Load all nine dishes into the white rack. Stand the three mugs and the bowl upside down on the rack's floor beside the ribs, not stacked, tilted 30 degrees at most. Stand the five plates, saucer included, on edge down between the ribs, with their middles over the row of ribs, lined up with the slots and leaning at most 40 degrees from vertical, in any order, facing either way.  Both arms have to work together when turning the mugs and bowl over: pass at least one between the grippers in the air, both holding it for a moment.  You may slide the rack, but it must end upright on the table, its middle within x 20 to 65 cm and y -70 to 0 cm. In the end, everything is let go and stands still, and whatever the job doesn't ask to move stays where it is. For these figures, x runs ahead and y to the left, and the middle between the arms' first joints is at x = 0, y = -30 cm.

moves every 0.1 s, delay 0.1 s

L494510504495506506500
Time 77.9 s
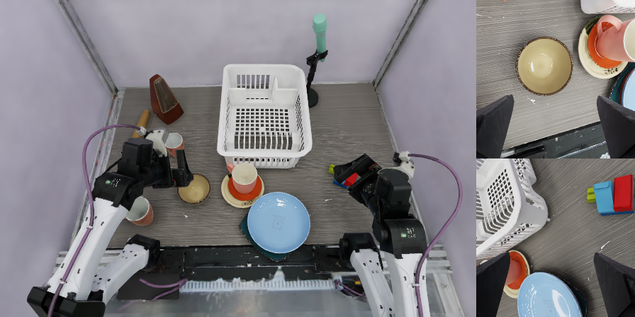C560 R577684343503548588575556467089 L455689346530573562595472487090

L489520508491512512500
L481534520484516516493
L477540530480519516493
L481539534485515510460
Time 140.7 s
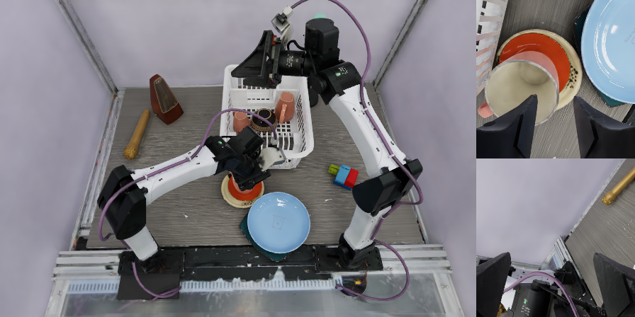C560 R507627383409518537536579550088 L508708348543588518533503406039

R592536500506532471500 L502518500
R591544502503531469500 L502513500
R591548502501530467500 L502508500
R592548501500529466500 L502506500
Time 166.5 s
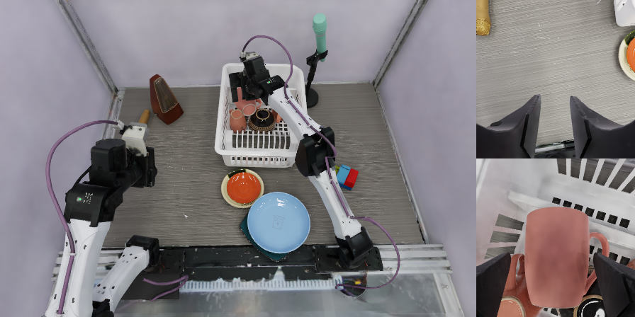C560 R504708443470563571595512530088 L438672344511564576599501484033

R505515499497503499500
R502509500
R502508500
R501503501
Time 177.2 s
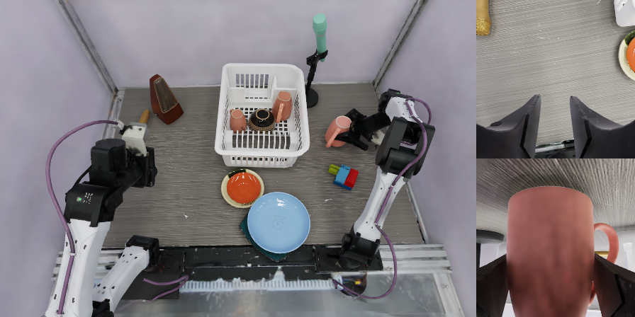C560 R591725409453586519462500407079 L438672344511564576599501484033

R501503503
R501502503
R500502503500500498514
R500502502500500498511
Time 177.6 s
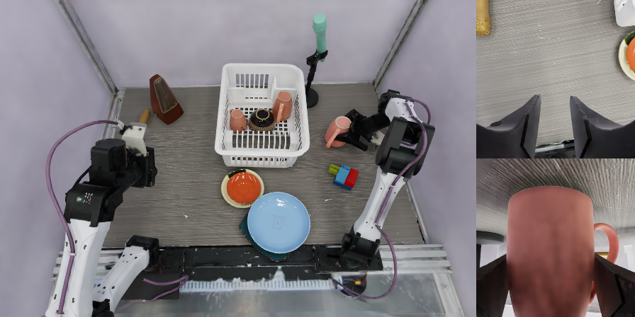C560 R591725409453586519462500407079 L438672344511564576599501484033

R501502502500500498511
R501502502
R502504501
R502505500
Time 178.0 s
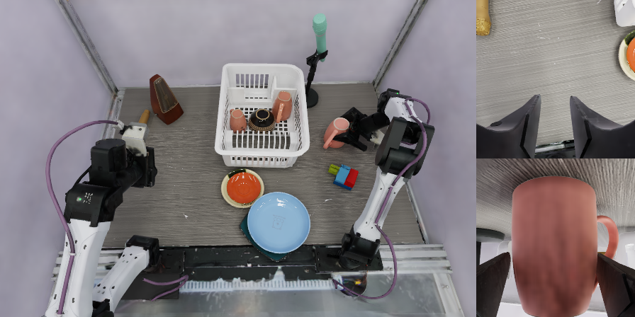C560 R590724410454586520462501407089 L438672344511564576599501484033

R502505500
R502505500
R502505500
R501498498498500500500
R500491496497500501500
R500483495497500501500
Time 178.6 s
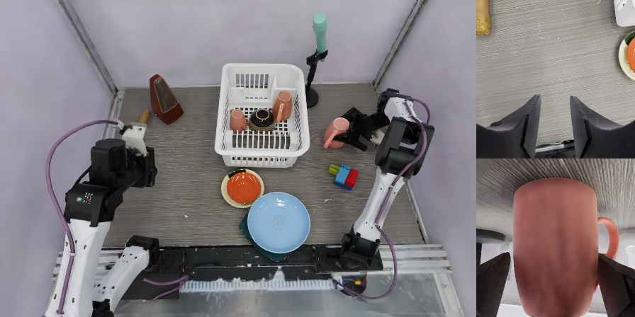C560 R590724410455587520462501407089 L438672344511564576599501484033

R499478494497500501500
R498471493497500501500
R498464493497500502500
R502460490497496494500
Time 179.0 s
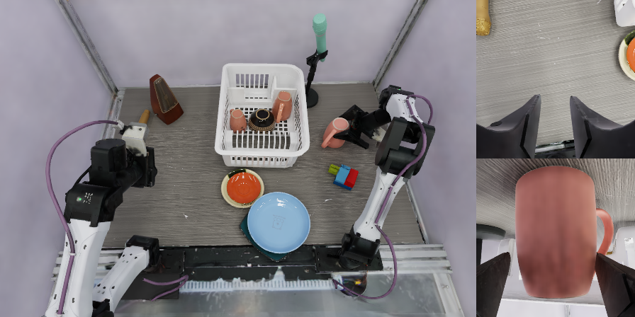C560 R591720409455587518462499407089 L438672344511564576599501484033

R506460487497493486500
R507463484496488473500
R506467482495484463500
R505473484493483456500
